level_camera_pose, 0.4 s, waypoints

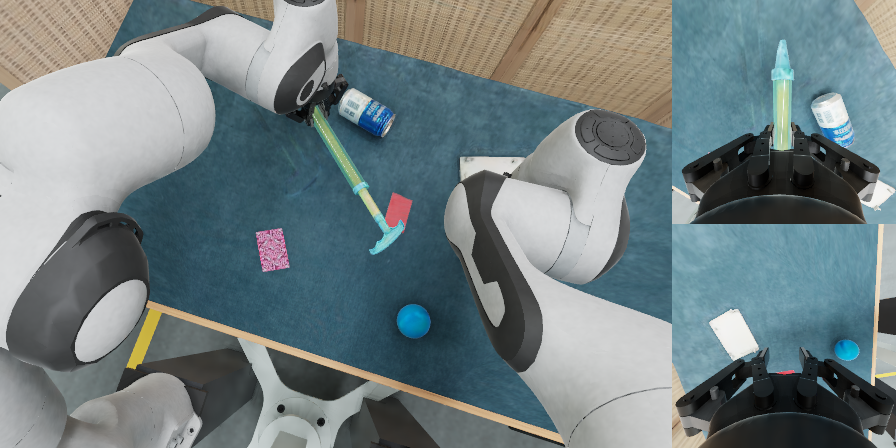R 279 726 176, 2 100 -3, -43 -2 -90, 48. L -40 793 415, 1 100 -2, 87 0 49, 23. Camera 905, 0 97 23, 100 0 0
R570681294502600497457498410048 L490698354501600498587500549023

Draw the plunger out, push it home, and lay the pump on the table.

R578679279500600499459499409048 L490698350500600499595500531000
